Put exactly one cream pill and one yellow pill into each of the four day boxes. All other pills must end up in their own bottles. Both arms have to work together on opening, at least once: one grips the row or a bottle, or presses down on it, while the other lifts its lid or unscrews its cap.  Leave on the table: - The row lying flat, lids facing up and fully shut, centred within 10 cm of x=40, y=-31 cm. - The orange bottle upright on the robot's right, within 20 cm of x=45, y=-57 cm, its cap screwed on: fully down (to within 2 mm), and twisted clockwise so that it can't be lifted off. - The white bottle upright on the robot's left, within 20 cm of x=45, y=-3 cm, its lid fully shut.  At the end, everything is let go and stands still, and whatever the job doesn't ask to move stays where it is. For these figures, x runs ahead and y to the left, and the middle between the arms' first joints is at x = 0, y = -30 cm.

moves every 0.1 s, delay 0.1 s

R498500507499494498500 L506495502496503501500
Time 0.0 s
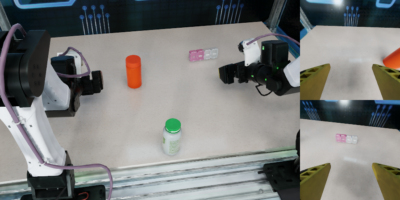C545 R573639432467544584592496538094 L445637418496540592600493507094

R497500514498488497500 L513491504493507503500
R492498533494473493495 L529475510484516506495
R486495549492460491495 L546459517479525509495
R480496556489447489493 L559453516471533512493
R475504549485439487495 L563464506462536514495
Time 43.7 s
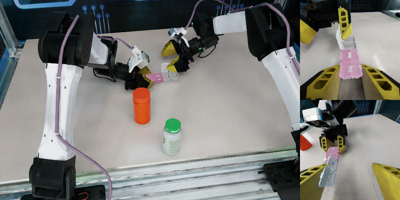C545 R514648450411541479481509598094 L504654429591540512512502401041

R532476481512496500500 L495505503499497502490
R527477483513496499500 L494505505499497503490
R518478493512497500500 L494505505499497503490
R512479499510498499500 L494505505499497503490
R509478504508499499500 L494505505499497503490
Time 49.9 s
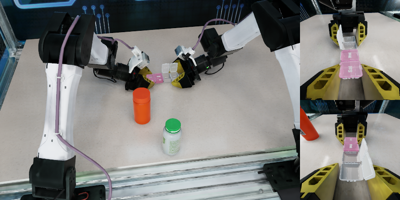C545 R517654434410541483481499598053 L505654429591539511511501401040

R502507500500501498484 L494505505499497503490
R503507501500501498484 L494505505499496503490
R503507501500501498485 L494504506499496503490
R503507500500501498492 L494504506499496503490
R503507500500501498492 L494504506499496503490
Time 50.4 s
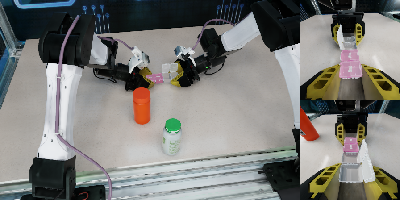C545 R517654434410541483481499598041 L505654429592539510511501401040

R503507500500501498492 L494504506499496503506
R503507500 L494504506499496503500
R503507500 L494504506499496503500
R503507500 L494504506499496503500
R503507500 L494504506499496503500
R503507500 L494504506499496503517
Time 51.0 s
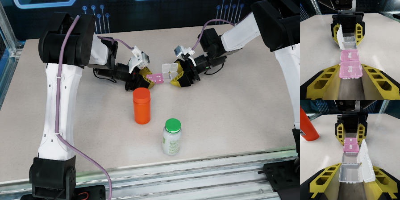C545 R517654434410541483481499598041 L505654429592539510511501401040

R503507500 L494504506499496503517
R503507500 L494498506500496503530
R503507500 L494492507501496503520
R503507500 L493481510502495503524
R503507500 L492470512503494504514
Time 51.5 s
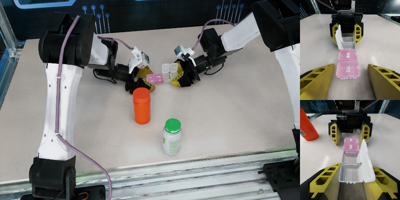C545 R517654434410541483481499598041 L505653427592538509510497401078

R503507501 L491466513503494504512
R503507501 L491462515505494503506
R503507501 L493463516506495502500
R503507501 L494464517508496501500
R503507501 L495464518509496500500
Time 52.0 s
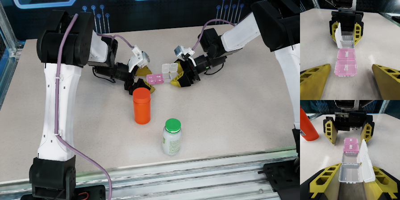C545 R517654434410541483481499598041 L504653426590543509513493401093

R503507501 L495464518509496499500
R503507501 L495464518509497499500
R503507501 L495465518509497499500
R503507501 L498465517510498498500
R503507501 L499466516511499497500
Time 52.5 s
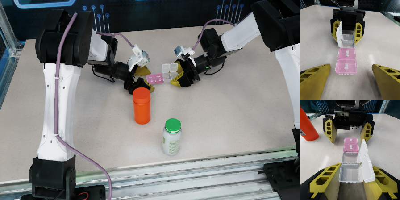C545 R517654434410541483481499598041 L503652427589545510516491402093

R503507501 L500469515511500496500
R503507501 L500477512509501497500
R503507501 L501488508506501497500
R503507501 L502495503504502497500
R503507501 L503498500503502498500
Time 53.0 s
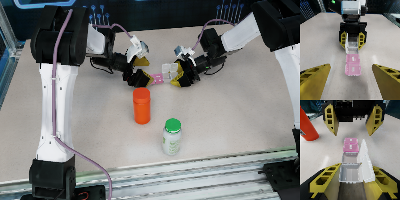C545 R517654434410541483481499598041 L503645430589544515518497402093

R503507501 L503499499502502498500
R503507501 L502500499
R503507501 L501501499
R502507501 L501502498
R503507501 L501502499
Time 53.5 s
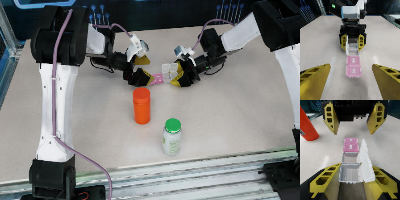C545 R517654434410541483481499598041 L503644431590542515516499401093

R503507501 L500503499
R503507501 L500503499
R503507501 L500503499
R503507501 L500503499
R503507501 L500503499
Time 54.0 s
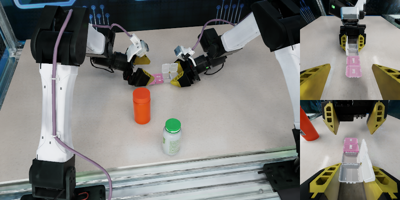C545 R517654434410541483481499598041 L503644431590542514516500401093

R503507501 L500503499
R503507501 L500503499
R503507501 L507503501498498499500
R503507501 L514504503497496498500
R503507501 L519509505496494497500
R503507501 L522517503495493496500
R503507501 L517526502494494498500
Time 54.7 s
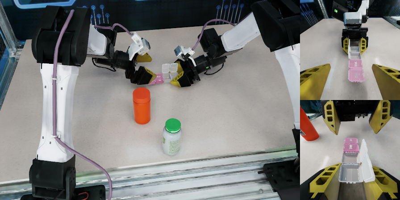C545 R517654434410541483481499598041 L506642432591539517518501402093

R503507501 L508532504494495500500
R503507501 L501532505495495501500
R503507501 L499527504496496502500
R503507501 L499519504497496502500
R503507501 L499515503497496502500
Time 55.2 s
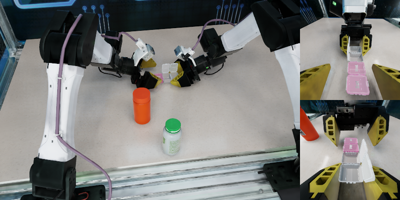C545 R517654434410541483481499598041 L509648433591536517519498402093

R503507501 L499514502497496502500
R503507501 L499514501496496502500
R503507501 L499515501496496502500
R503507501 L499516500495496502500
R503507501 L499515499496497502500
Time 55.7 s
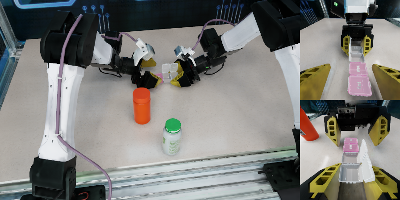C545 R517654434410541483481499598041 L509648434591536519521499402093

R503507501 L499512498496498502500
R503507501 L500507498
R503507501 L501502499
R503507501 L501501498
R503507501 L501500498
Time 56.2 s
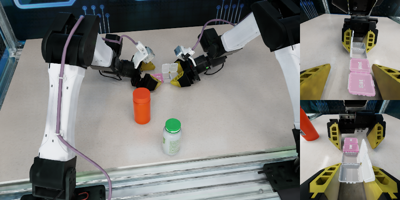C545 R517654434410541483481499598041 L509652434590538520523496403093

R503507501 L501500498
R503507501 L501500498
R503507501
R503507501
R503507501
R503507501
R503507501 L500500499500500500460
R503507501 L500500499500500500460
R503507501 L500500499500500500474
R503507499 L497497507503499501495
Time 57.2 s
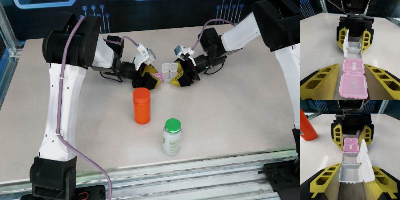C545 R517653435410541484482497598041 L510652432591538517521493402053

R503507499 L496497508503498501500
R503507499 L497497508503498501500
R502507498 L498497508503498501500
R503507499 L498497507503499501500
R503507499 L499497507503499501500
R503507499 L499496507503499501500
R502507499 L499494507503499501500
R503507499 L500491508503499501500
R503507499 L501486509503499501500
R503507498 L502481509
R503507498 L502481509503500500500
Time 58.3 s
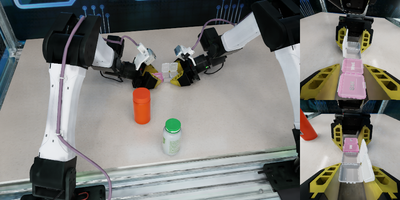C545 R517653435410542485482497598041 L510652432591539517521492403050

R503507497 L502481508504500500500
R502507496 L502480508505500500500
R502507496 L502479509505500500500
R502507496 L502476510505500499500
R503507496 L501473511506500499500
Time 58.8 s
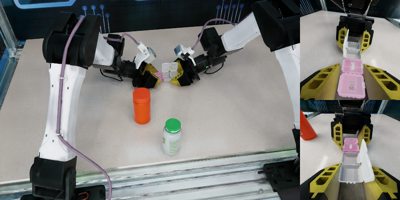C545 R517653436410542485482496598041 L510652432590540516522490403050

R502507495 L501472514506500499500
R502507495 L501470516507500499500
R502507495 L500469519507500499500
R502508493497498498490 L499471520507500499500
R501508492497498499490 L497473523507500499500
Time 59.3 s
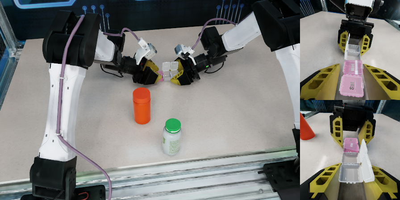C545 R517653437410542487484495599041 L510649434590540515521489403050

R501508490497497499490 L495477525507500499500
R501508489496497499490 L494484520505500500500
R501508489496497499490 L496500504
R501508490496498499490 L497512487492503499500
R501509489495498499490 L496514480491504498500
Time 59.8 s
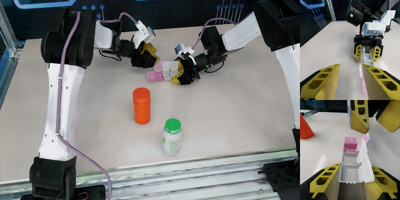C545 R517653437410543488484494598041 L509639446589539524525503403050

R501509490495498499490 L489511470492505499518
R501508490495498499490 L481511461493507500518
R501508490495498499490 L481509455494509501536
R501509489495498499490 L485496456497510500526
R501508490495498499490 L495485465499510498514
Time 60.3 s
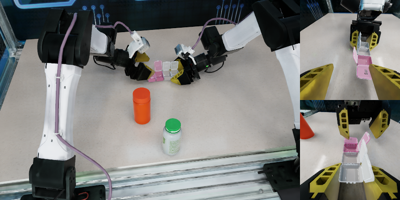C545 R517653437410543488484494598041 L502647440587544522524500403086

R501509490495498499490 L501484472498509496500
R501509490495498499490 L504487476497507495500
R501508490495498499490 L504488478495506495500
R501508490495498499490 L504488479495505494500
R501508490495498499490 L504488479495505494500
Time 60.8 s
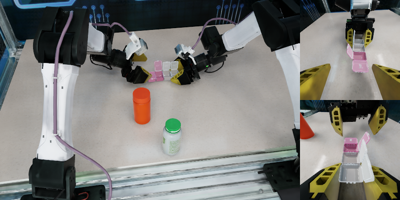C545 R517653437410543488484494598041 L501646437587546520520504402093

R501509490495498499490 L505488481495505494500
R501509490495498499490 L504489486496504494500
R501508490495498499490 L504493491498503496500
R501509490495498499490 L502497494498502497500
R501509489495498499490 L501500498
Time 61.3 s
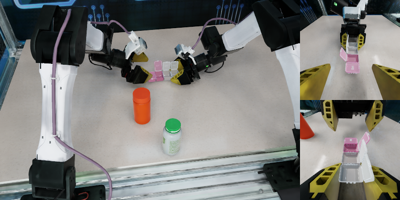C545 R517653437410543488484494598041 L501643433589543515516500401093

R501509490495498499490
R501508490495498499490
R501508490495498499490 L500501502
R501509490495498499490 L500501502
R501508490495498499490 L500501502
R501509490495498499490 L500501502
R501509490495498499490 L500501502
R501508490495498499490 L500501502
R501509490495498499490 L500501501
R501508490495498499490 L500501501
R501509490495498499490 L499501501
R501509490495498499490 L499501501
R501508489495498499490
R501508490495498499490
R501509490495498499490 L501505504499498499500
R501508490495498499490 L503508507499498498500
R501509490495498499490 L504516508498497497500
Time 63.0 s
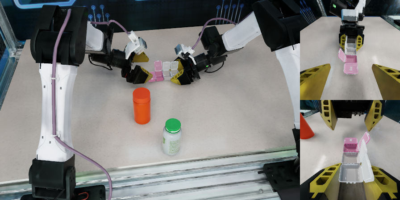C545 R517653437410543488484494598041 L502642432590541514516499401093

R501508490495498499490 L505523509498497496500
R501508490495498499490 L505528508498498497500
R501509490495498499490 L504530506498499497500
R501508490495498499490 L504524504
R501508490495498499490 L504518503
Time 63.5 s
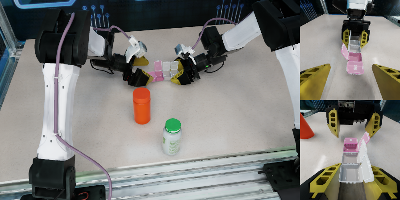C545 R517653437410543488484494598041 L502648435590540516519496402093

R501508490495498499490 L504511502
R501509490495498499490 L504508502
R501508490495498499490 L504508501
R501508490495498499490 L503508500
R501508490495498499490 L503508500
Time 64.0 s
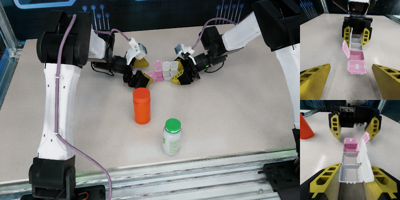C545 R517653437410543488484494598041 L502650435590540516519497402093

R501508490495498499490 L503508500
R501508490495498499490 L503508499
R501508490495498499490 L503504499
R501509490495498499490 L502501499
R501509490495498499490
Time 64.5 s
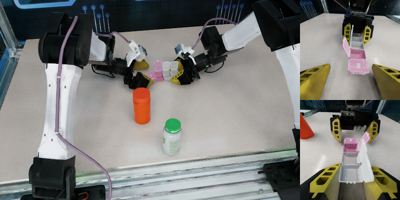C545 R517653437410543488484494598041 L502652436591539516519496402093

R501508490495498499490
R501508490495498499490 L500501499
R501508490495498499490 L500502498
R501508490495498499490 L500502498
R501509490495498499490 L500502499
R501508490495498499490 L499502499
R501509490495498499490 L499502499
R501508490495498499490 L500502499
R501508490495498499490 L500502498
R501508490495498499490 L500502498
R501509490495498499490 L499502499
R501508490495498499490
R501508490495498499490
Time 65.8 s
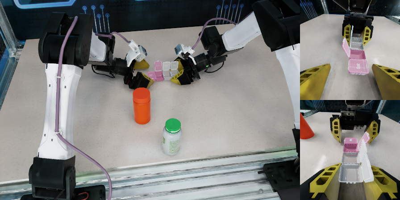C545 R517653437410543488484494598041 L503652436591538516519496402093

R501508490495498499490
R501509490495498499490 L500500500499500501460
R501509490495498499490 L500500500499500501460
R501508490495498499490 L500500500499500501477
R501509488495497499490 L499499506503499502500
R501509488495497499490 L499499507503499502500
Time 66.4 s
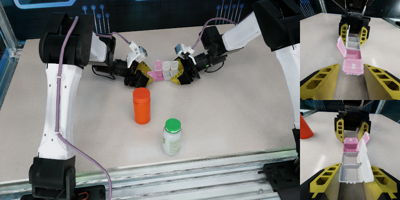C545 R518653438410543488484493599041 L503652434592537513517492402053

R501508488495497499490 L499499507504499502500
R501509488495497499490 L499499507504499502500
R501509488495497499490 L499499507504499502500
R501509488495497499490 L498499507503499502500
R501509488495497499490 L499496507503499502500
R501509488495497499490 L500492507503500502500
R501509488495497499490 L501488507503500501500
R501509488495497499490 L502483508503501501500
R501509488495497499490 L502483508503500500500
